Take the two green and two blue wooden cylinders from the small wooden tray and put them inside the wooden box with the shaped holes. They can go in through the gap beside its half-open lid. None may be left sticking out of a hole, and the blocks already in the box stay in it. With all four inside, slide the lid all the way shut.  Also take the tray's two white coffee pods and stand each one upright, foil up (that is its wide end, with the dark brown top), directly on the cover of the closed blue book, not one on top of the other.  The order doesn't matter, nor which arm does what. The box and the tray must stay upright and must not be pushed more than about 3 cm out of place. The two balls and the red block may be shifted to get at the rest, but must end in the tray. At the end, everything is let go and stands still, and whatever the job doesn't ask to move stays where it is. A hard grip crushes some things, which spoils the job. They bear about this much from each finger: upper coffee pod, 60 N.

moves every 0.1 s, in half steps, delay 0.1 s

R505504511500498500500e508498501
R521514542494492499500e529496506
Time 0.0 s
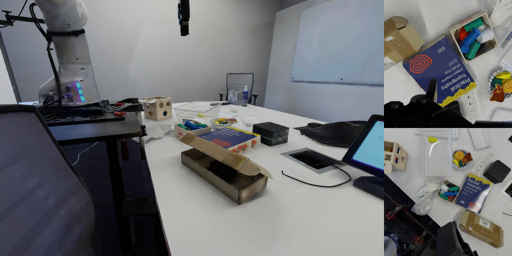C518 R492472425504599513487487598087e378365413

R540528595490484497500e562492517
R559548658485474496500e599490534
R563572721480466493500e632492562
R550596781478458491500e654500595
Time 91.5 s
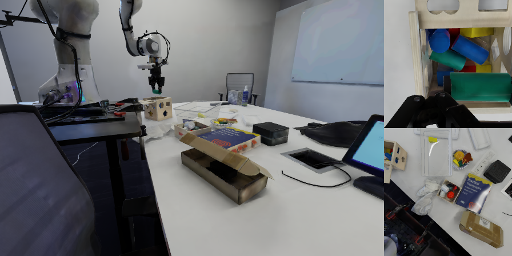C518 R437534553499600499421500562060e409386477

R494500499
R496500498
hold
hold
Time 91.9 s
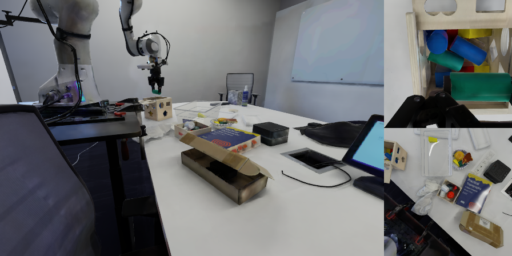C518 R437534553499600499421500562060e409386477

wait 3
R517508513502498499490
R533518525
R535538527
R533558528500496497490
R522572523500494497490
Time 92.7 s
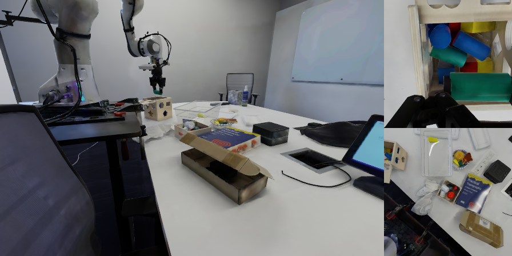C518 R439536554499600500422500563060e410388478

R516576518500494497490
R513560515499494498490
R512552513499494498490
R512542513499494498490
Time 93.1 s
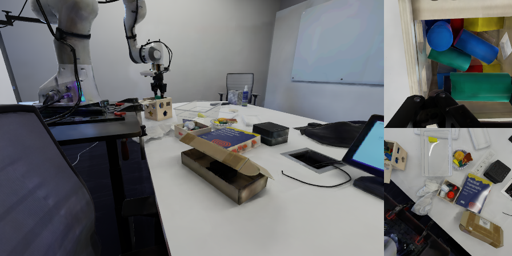C518 R440545555499600500422499563060e413394483

R512538513499494498490
R511534512499494498490
R511528512499494498490
R512526509500494497490
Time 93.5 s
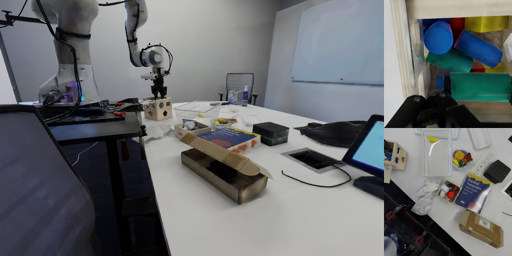C518 R440550555499600500422500563060e414397485

R512524509500494497490
R512526509499494498490
R510526507499494498490
R512522509499494498490
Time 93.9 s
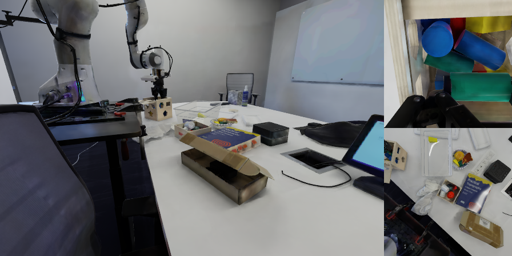C518 R440553555499600500422500563060e414399487

R512516509499494498490
R512512509499494498490
R512508509499494498490
R510506507499494498490
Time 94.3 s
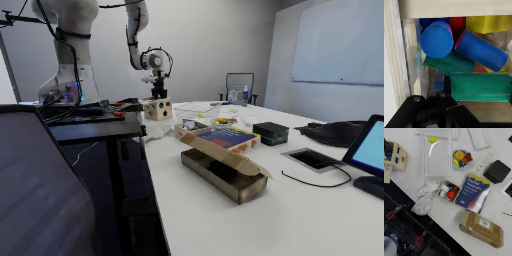C518 R441554556499600500422500563060e414400487

R509506506499494498490
R508508504
R508506501
R507504500
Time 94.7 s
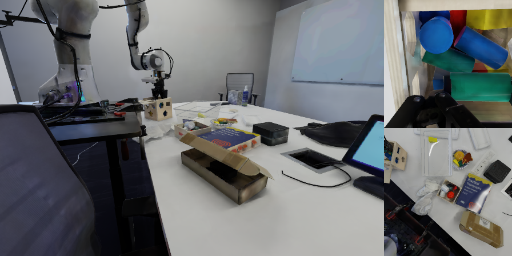C518 R441555557500600500421499562060e415401488

R506500498
R502500496
R501502494
R499500496
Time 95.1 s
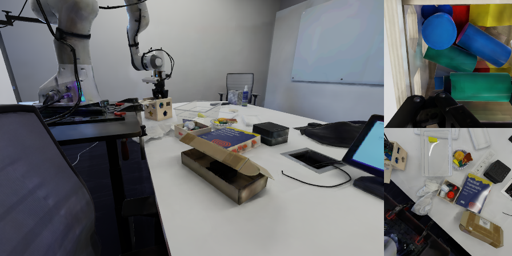C518 R442555557500600500421500561060e415401488

R498500497
R496498498
R496498498
hold
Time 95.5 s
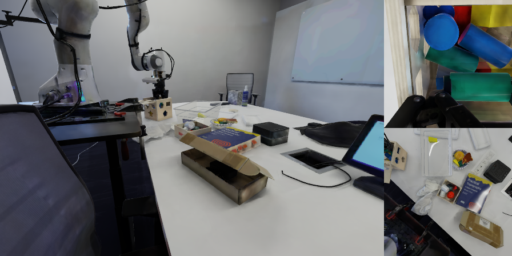C518 R442555556500600500420500561060e415401488

hold
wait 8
R497498500500500500514
R497498500500500500508
R497498500500500500508
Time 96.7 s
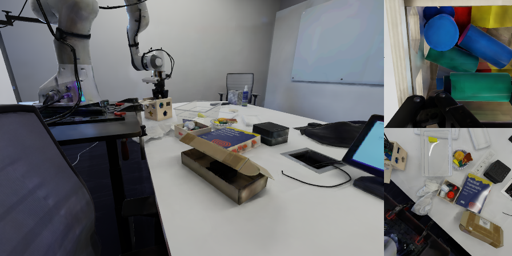C518 R442555556500600499420501561065e415401488

hold
hold
hold
hold
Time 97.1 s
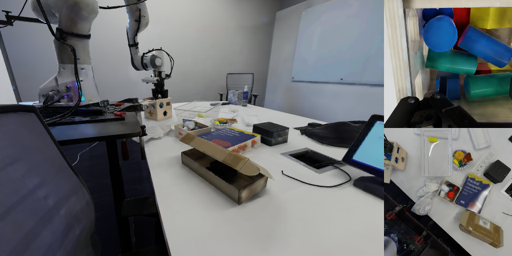C518 R442555557500600499420501561068e414401488

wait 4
R502484499
R502468499
R502442499
R500420497
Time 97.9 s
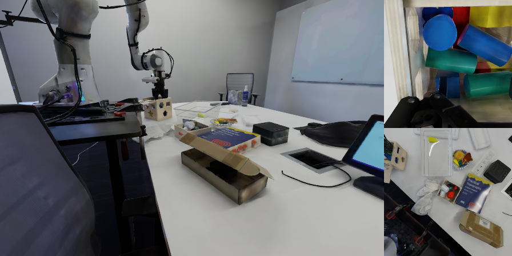C518 R442553557500600500421500561068e414399487

R499398496
R500384493
R497410490
R496442488
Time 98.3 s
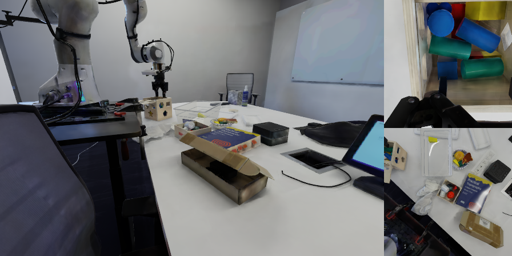C518 R442541558500600500421500561068e412393483

R496474488
R497494490
R498500494
hold
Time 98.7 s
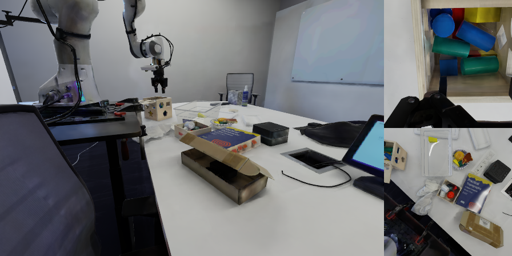C518 R442536556500600499421501561068e411389479

R502494503
R502494503
R502494503
R502496503
hold
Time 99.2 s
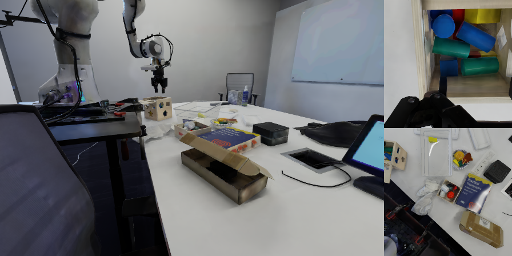C518 R442536556500600499421501561068e411389479

hold
hold
hold
R486502481498500501466
R473504463498500501466
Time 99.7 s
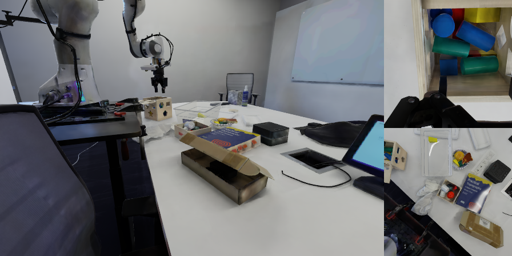C518 R442536556500600499421501561067e411389479

R460504445497498502468
R449500438498498504478
R447498437500500503487
R447496437501500502495
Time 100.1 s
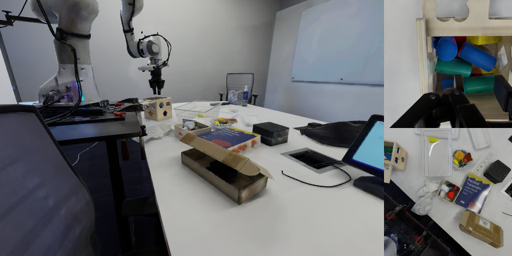C518 R437537549499600496420501560036e410387477

R447496437501500502500
R445496439502502503500
R446496440502502503500
R447496442
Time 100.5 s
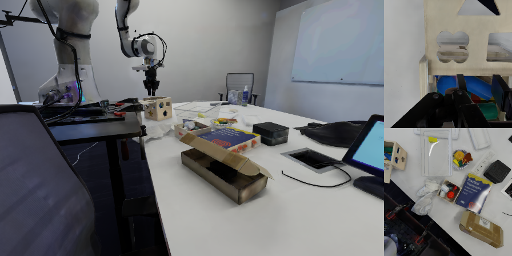C518 R430537539497600493419502559033e408383474

R447496442502504503500
R446496443
R446496443502504503500
R444496444502504503500
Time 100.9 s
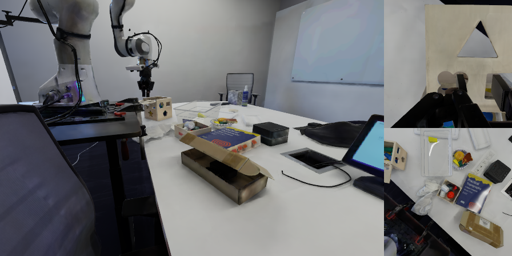C518 R423538529496599491418502558033e406380470

R445494446502504503500
R445494446502506503500
R447494447502506503500
R447494447502506503500
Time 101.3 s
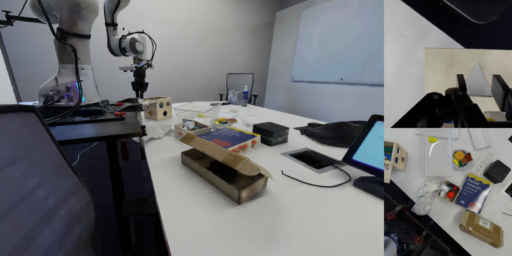C518 R415539518494599488418502557033e404377467

R451504449502504503500
R453514453504504502500
R466534470506506501500
R476552488504506499500
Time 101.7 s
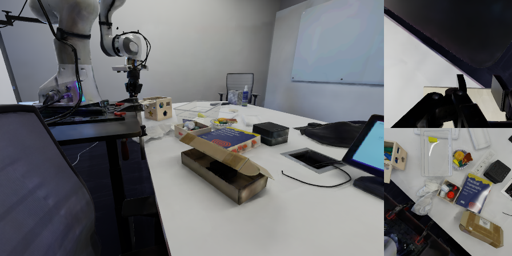C518 R409540510492599487418501557033e402376465

R498554514503506500500
R511556529
R529546550501506502500
R544534567503506500500
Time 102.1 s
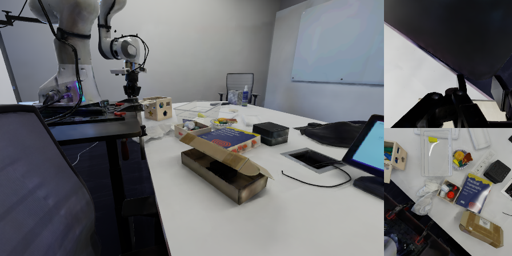C518 R408544510492599487418501557033e403378469

R552524578
R555520579
R556516580
R557516577
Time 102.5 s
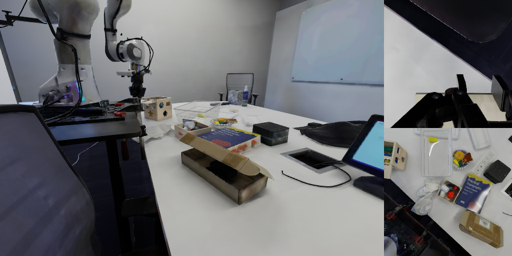C518 R414546520492599489419501559033e406382473

R545516561
R540518555
R535518548
R533518545
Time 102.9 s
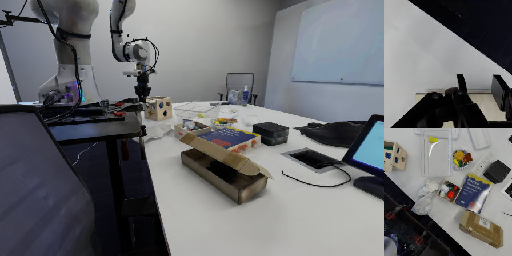C518 R419546526492599489420501559033e407384475

R531518542
R525516534
R522516531
R523516528
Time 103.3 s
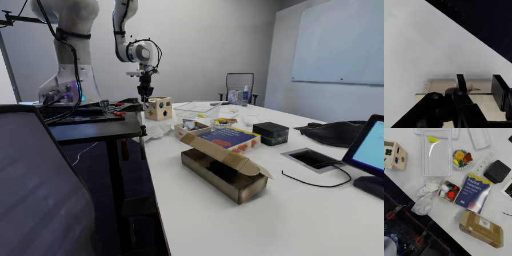C518 R422546530492599489420500560033e408385476

R523516528
R521516525
R519516523
R519516523
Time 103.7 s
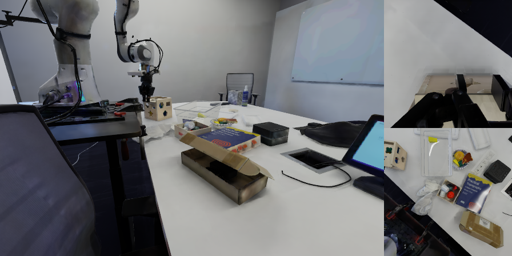C518 R423546532492599489420500560033e409386477

R518516521
R516516518
R513516515
R512516513
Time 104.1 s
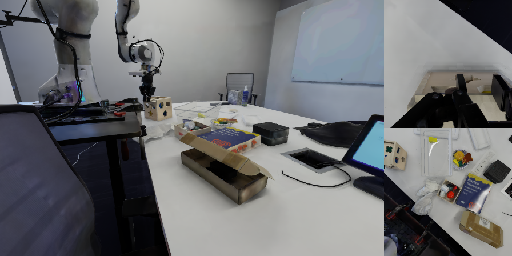C518 R424546533492599489420500560033e409387478

R511516512
R510514510
R508510507
R504506505
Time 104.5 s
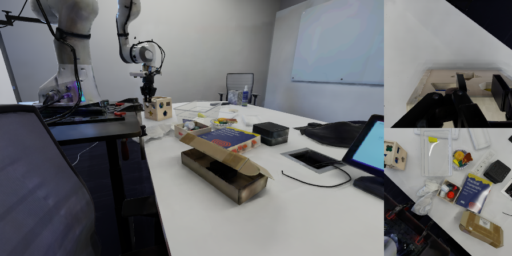C518 R425548534492599489419500559033e410388479

R501502504
R501498504
R500496503
R500496503
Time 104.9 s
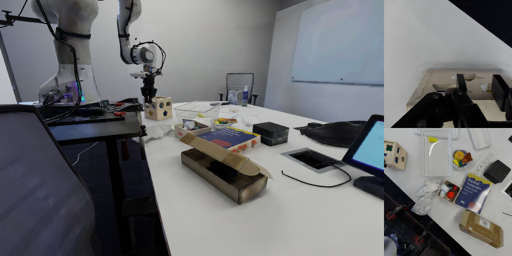C518 R426549535492599488419500559033e410389479

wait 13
R492490493
R489484485
R486464481
R485446476
R485422476498500501521
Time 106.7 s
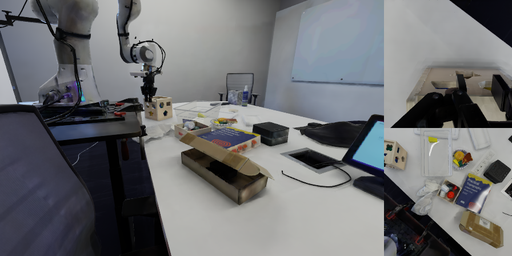C518 R426546536492599490419500559033e410387478

R485404473496500501521
R485424473496500501519
R486450471496502501510
R485480469
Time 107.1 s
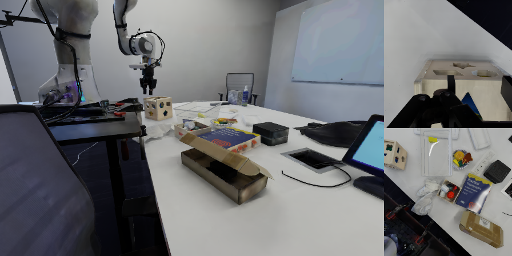C518 R426535536493599491419499558054e407381471

R486498471494502502500
R487506475494502502500
R486504478494502502500
R490502483
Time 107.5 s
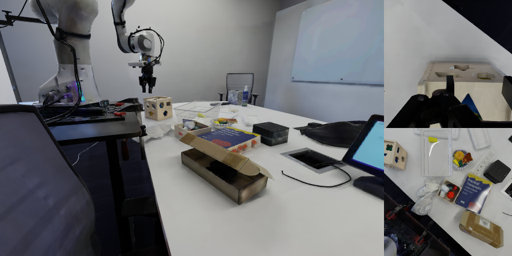C518 R425533534493599490419500559055e406379469

R493500490
R495498496
R497496500
hold
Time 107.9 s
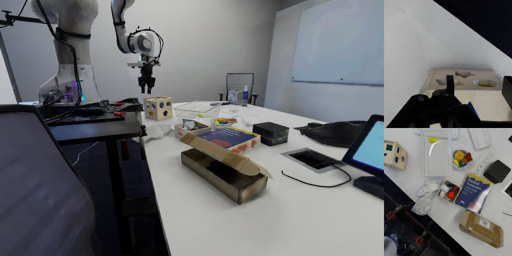C518 R424534532492599489419500559055e406379469

hold
hold
hold
hold
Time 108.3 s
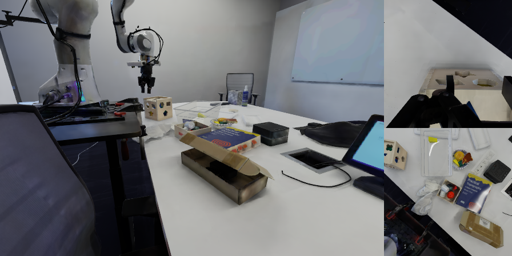C518 R424533532492599489419500559055e406379468

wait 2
R509502498500504500500e504502502
R530504490499516498500e513504501
R562508479499536498500e526506498
R602514463496556498500e542508494
R636520445495576496500e559512489
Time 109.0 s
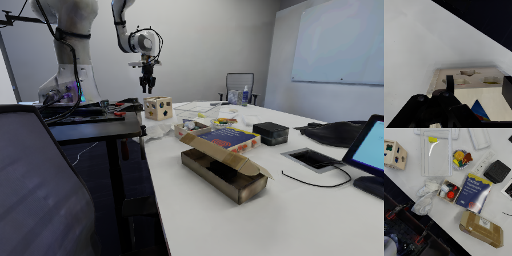C518 R427533531492599489426502567055e408379468

R660526424495592496500e574516486
R673534405495606496500e583522481
R680540387492618496500e589526477
R679546371492624496500e593530471
